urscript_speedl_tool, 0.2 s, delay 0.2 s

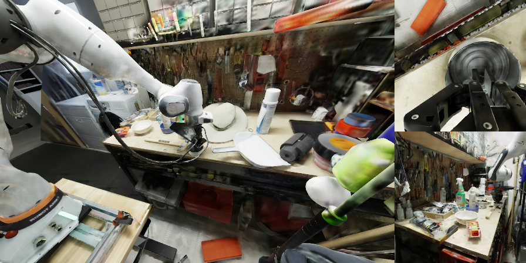R -37 431 470, -1 100 0, -70 -1 71, 13. Camera 449, -4 57 82, 100 8 0

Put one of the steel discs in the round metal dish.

speedl(in_tool([0.000, 0.000, 0.000, 0.00, 0.00, 0.00]), a=5)
rq_move(178)
